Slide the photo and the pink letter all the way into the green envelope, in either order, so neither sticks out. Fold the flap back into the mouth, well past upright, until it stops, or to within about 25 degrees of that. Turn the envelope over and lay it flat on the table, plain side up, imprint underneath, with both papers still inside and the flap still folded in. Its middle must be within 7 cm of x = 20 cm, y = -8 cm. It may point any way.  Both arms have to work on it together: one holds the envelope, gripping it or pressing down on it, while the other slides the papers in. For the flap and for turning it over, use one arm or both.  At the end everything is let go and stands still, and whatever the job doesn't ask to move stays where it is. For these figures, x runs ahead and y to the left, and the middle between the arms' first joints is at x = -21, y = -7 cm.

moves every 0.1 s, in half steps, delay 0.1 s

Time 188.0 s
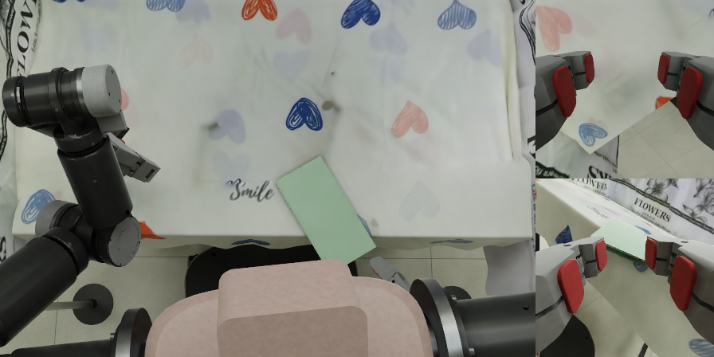C579 R547787261449514585582477553054e603714182 L436768314507599509575501434090e445708269

R493500507473506545500
R490498515495500506500
R490498519
R488498517
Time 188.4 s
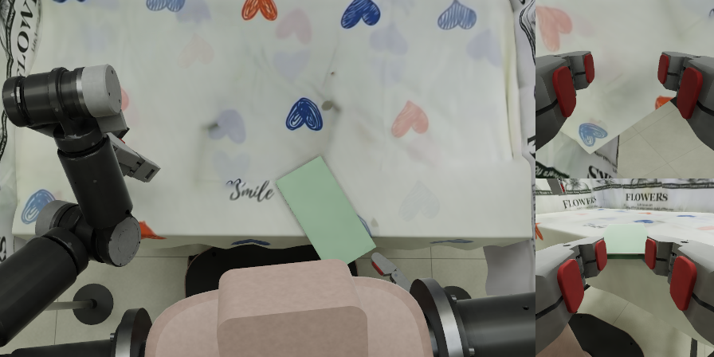C579 R545787263448515584585500552057e605714182 L436768314507599509575501434090e445708269

R488498519e482496498
R488498519e482496498
R488500521
R485500523
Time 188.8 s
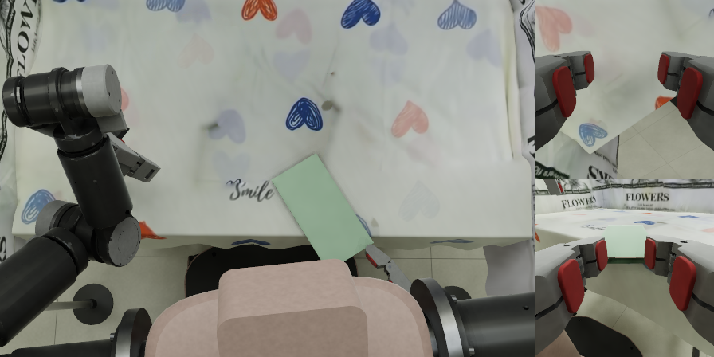C579 R542787267448515584585500552054e602713181 L436768314507599509575501434090e445708269

R485500523500498500500
R488500519
R488498521
R485498523500498500500
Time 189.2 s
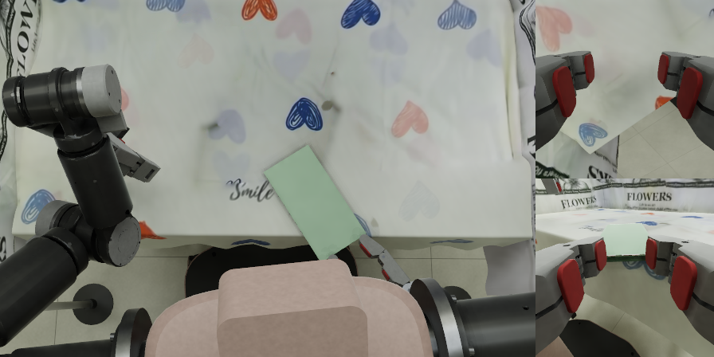C579 R539787272447515584585500553056e601713181 L436768314507599509575501434090e445708269

R483498522
R486500519
R488500521500498500500
R485500523e512504501
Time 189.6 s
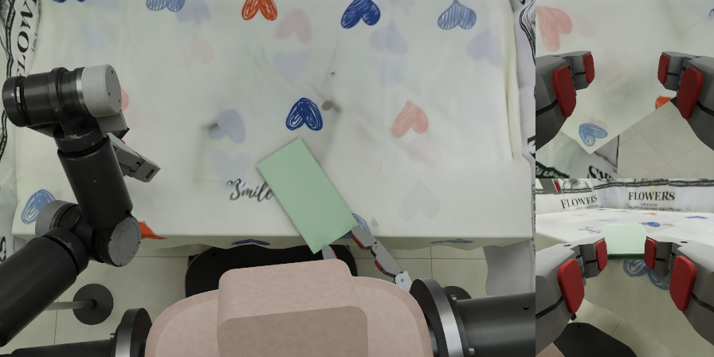C579 R536787276446516583584501554057e601714182 L436768314507599509575501434090e445708269

R483498522
R486498519
R488498521500498500500
R485500523
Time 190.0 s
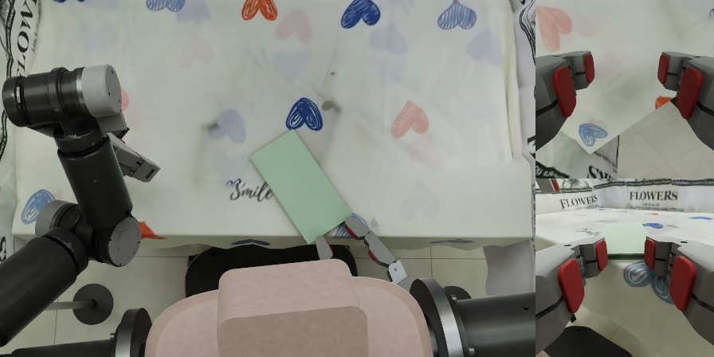C579 R533787281446516582584501555053e601715182 L436768314507599509575501434090e445708269

R483498522
R486498521500498500500
R488500521e517512506
R485498523e517514508
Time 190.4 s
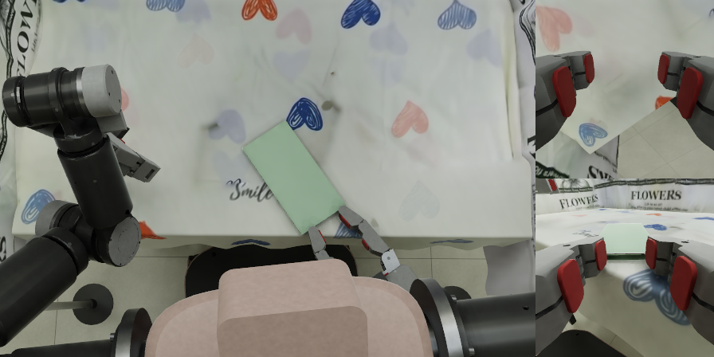C579 R530787286445516582583501556056e602717183 L436768314507599509575501434090e445708269

R483498522500496500500
R486498521
R486498519
R486500521
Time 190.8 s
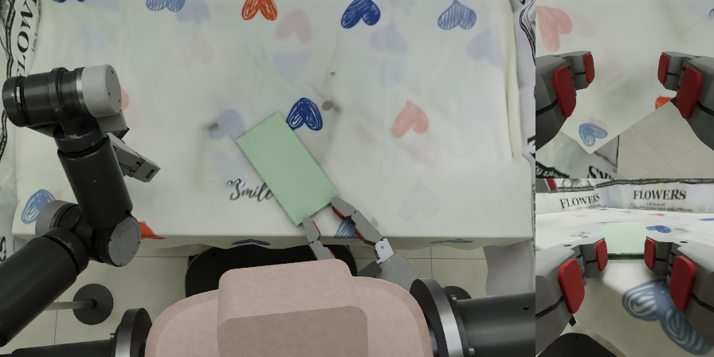C579 R526787290443516581582501557055e604719185 L436768314507599509575501434090e445708269

R485500523
R486498521500498500500
R488498519
R490498517
